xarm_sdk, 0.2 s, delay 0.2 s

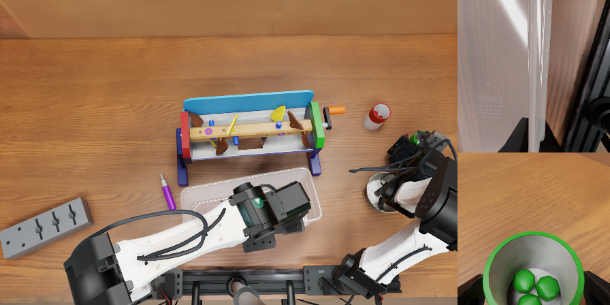R 349 -501 49, 73 -53 -44, -59 -81 0, 73. L 112 -27 146, -2 -9 -100, -99 -15 4, 7. Camera 29 40 917, 33 -1 -94, -2 -100 1
right.set_servo_cartesian([349.1, -501.4, 48.9, 179.5, -64.1, -35.5])
right.set_gripper_position(642)
left.set_servo_cartesian([112.2, -26.6, 146.1, 177.9, -5.0, -81.3])
left.set_gripper_position(62)

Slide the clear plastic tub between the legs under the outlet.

right.set_servo_cartesian([349.1, -501.3, 49.0, 179.5, -64.1, -35.5])
right.set_gripper_position(631)
left.set_servo_cartesian([121.8, -39.7, 115.5, 181.8, -3.2, -85.5])
left.set_gripper_position(0)
